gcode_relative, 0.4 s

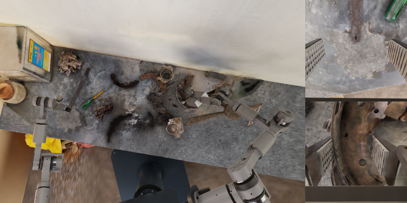R 441 -351 53, 30 34 -89, 48 -86 -17, 44. L 571 382 112, 1 0 -100, -65 -76 -1, 78. Camera 318 -123 1488, 10 -2 -99, -26 -97 -1

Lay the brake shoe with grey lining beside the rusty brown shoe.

T1 G91 G1 X1.7 Y-0.1 Z4.3 A0.3 B-0.2 C0.5 S0.0
T2 G91 G1 X0.0 Y0.0 Z0.0 A0.0 B0.0 C0.0 S80.5
